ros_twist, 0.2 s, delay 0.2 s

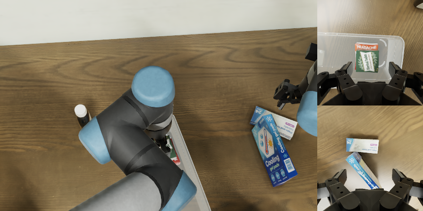R 395 -353 197, 0 0 -100, -42 -91 0, 85. L 376 -9 136, 1 0 -100, 96 27 1, 68. Camera 55 8 1038, 41 -3 -91, -8 -100 0

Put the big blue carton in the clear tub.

right_twist: {linear: {x: 0.000, y: 0.000, z: 0.000}, angular: {x: 0.00, y: 0.00, z: 0.00}}
right_gripper: {position: 0.085}
left_twist: {linear: {x: -0.033, y: 0.486, z: 0.099}, angular: {x: -0.01, y: -0.01, z: 1.00}}
left_gripper: {position: 0.069}
